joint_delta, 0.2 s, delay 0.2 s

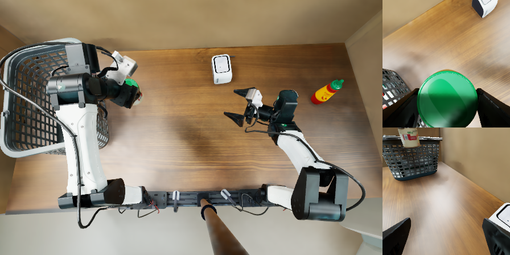R joints -4 85 40 17 -65 -27, 355 -122 204, 44 88 -19, 90 -44 5, 98. L joints 5 93 113 -83 15 34, 357 242 327, 47 -23 -85, -52 -85 -6, 67. Camera 43 34 905, 29 1 -96, -2 -100 -2

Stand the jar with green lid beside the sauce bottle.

R585545580461515502501 L416486457539510496459
